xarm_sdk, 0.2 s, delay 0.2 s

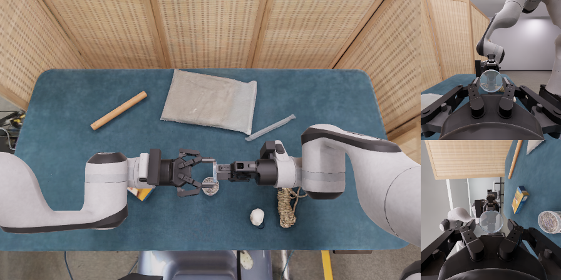R 425 -14 183, -11 99 0, -1 0 -100, 78. L 424 9 184, 10 -99 0, -99 -10 0, 56. Camera 263 -6 860, 36 3 -93, 10 -100 0
right.set_servo_cartesian([425.4, -13.8, 183.0, -90.0, 0.4, 6.2])
right.set_gripper_position(779)
left.set_servo_cartesian([423.9, 9.4, 184.3, -46.9, -89.6, 142.8])
left.set_gripper_position(558)

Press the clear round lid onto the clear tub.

right.set_servo_cartesian([425.7, -14.6, 183.0, -89.9, 0.5, 6.2])
right.set_gripper_position(340)
left.set_servo_cartesian([423.7, 9.3, 184.3, -48.7, -89.6, 144.5])
left.set_gripper_position(158)
